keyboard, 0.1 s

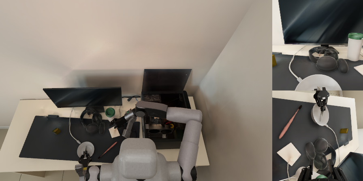R -140 1124 407, -71 69 -15, -70 -69 19, 35. L -346 1265 252, -16 22 96, 99 0 17, 11. Camera 1333, 2 85 53, 100 -2 0

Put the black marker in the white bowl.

L> d1 z17
